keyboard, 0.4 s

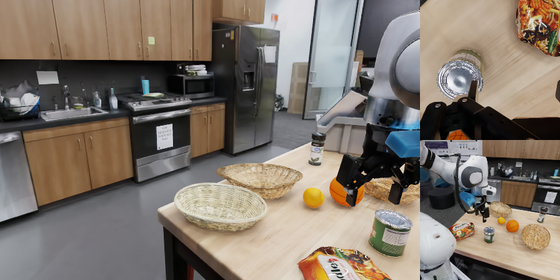R 325 274 435, 1 100 0, -100 1 -9, 89. Camera 398, 0 31 95, 100 -1 0

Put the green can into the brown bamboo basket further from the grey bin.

> d51 f7 w18
